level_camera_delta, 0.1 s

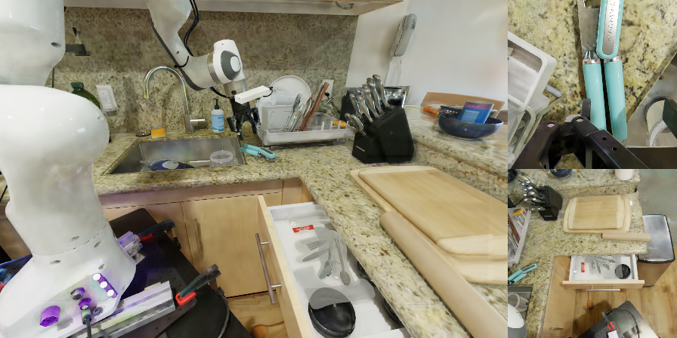R -23 278 834, 23 97 -2, -76 17 -63, 71. Camera 368, 0 46 89, 100 0 0

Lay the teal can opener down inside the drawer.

R506501501503492497500
